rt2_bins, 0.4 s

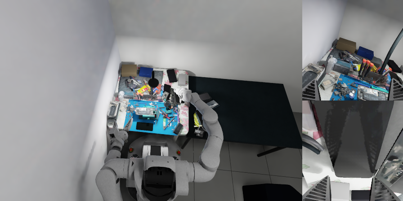R 789 -194 34, 65 5 -75, -9 100 -2, 70. L 360 249 250, 94 -3 -35, 9 -94 32, 119. Camera -100 38 1399, 48 2 -87, 5 -100 1

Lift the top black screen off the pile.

0 128 128 123 128 128 128 101 128 128 128 128 128 128 3
